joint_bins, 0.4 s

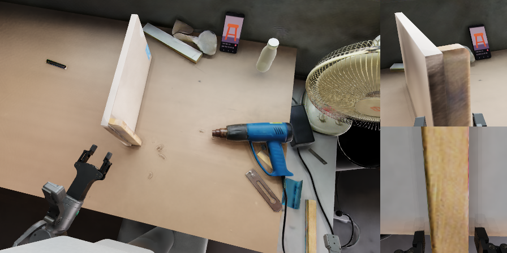R joints -17 62 -41 -44 58 10 26, 84 -620 20, 12 0 -99, 7 -100 1, 48. L joints 61 24 13 -130 0 -24 14, 282 147 392, 97 -23 0, -23 -97 0, 44. Camera 205 -160 1057, 30 10 -95, 21 -98 -4

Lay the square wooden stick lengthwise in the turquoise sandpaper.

127 129 128 127 129 128 128 20 128 128 128 128 128 128 128 157
